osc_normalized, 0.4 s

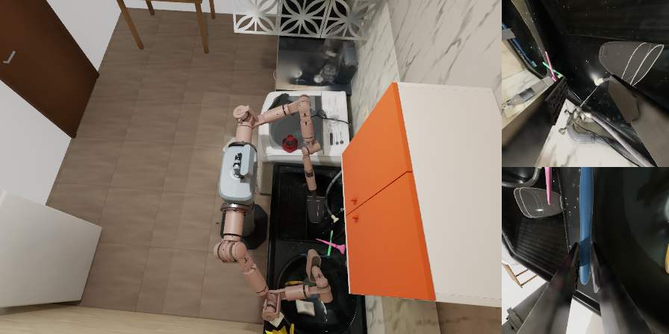R 445 -327 62, -6 49 -87, 0 -87 -49, 13. L 478 49 95, 33 -60 -73, 2 78 -63, 55. Camera 112 -526 1826, -4 39 -92, 100 9 0

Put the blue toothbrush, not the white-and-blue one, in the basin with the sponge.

[-0.005, -0.625, -0.249, -0.368, 0.050, 0.032, 1.00, 0.121, 0.410, -0.457, 0.172, 0.066, -0.122, -0.36]
